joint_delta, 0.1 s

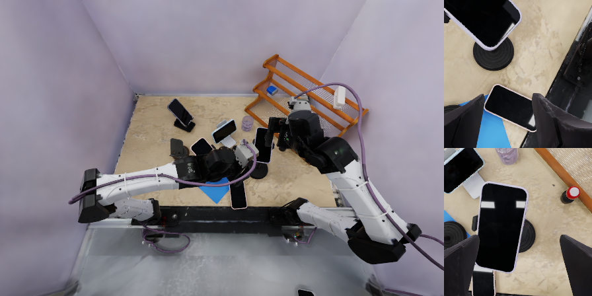R joints 33 58 74 -55 23 23, 249 -204 305, 81 7 -59, 2 -100 -8, 89. L joints -72 77 64 -19 -7 -10, 141 -75 231, 37 -76 -53, -87 -49 9, 52. Camera -108 12 855, 48 0 -88, 0 -100 1

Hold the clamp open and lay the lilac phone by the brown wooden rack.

R500500500500500500501 L576496493600668655500
